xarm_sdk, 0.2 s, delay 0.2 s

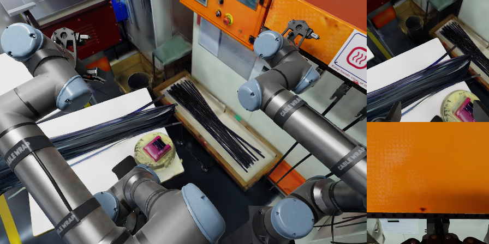R 542 -365 512, 54 -61 -58, -75 -66 0, 0. L 375 370 534, 49 0 -87, 0 -100 0, 88. Camera -141 32 1084, 54 2 -84, 4 -100 -1
right.set_servo_cartesian([541.5, -365.4, 512.2, 179.5, -54.7, -48.1])
right.set_gripper_position(3)
left.set_servo_cartesian([375.3, 369.8, 533.8, 179.8, -29.6, 0.1])
left.set_gripper_position(850)

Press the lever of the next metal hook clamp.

right.set_servo_cartesian([543.4, -366.7, 512.6, 179.7, -54.7, -48.4])
right.set_gripper_position(0)
